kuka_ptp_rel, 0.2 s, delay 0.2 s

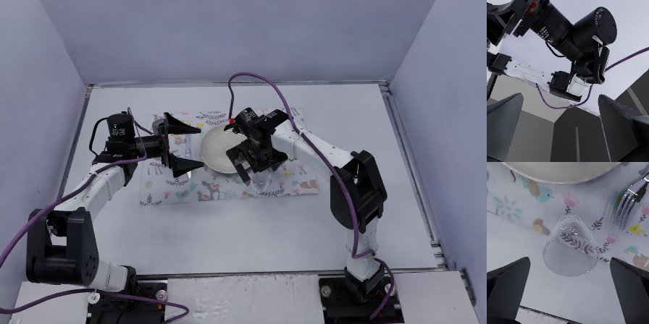R joints 38 115 97 -59 2 8, 319 -55 91, 21 11 -97, 50 -87 1, 89. L joints -5 84 51 7 71 -96, 304 109 254, 22 -97 -14, 52 -1 85, 88. Camera -164 11 949, 52 -2 -85, -3 -100 1

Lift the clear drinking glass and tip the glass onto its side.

R: PTP_REL {A1 -0.02, A2 0.13, A3 -1.00, A4 1.13, A5 0.00, A6 -0.02}
R: GRIP(89.2)
L: PTP_REL {A1 0.00, A2 0.00, A3 0.00, A4 -0.09, A5 0.00, A6 0.00}
L: GRIP(88.2)
